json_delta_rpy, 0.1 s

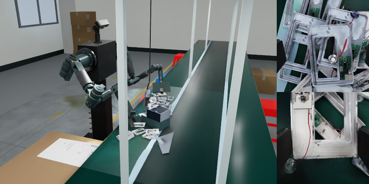R 379 -223 61, 48 3 -88, 19 -98 7, 64. L 469 233 78, 19 -34 -92, -96 -28 -9, 80. Camera 947 -1675 866, -32 88 -34, 94 34 0

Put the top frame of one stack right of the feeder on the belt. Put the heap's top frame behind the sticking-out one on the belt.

{"right": {"grip": 0.29}, "left": {"position": {"x": -2.2, "y": 1.3, "z": -8.2}, "rotation": {"roll": 0.3, "pitch": 0.4, "yaw": 1.2}}}
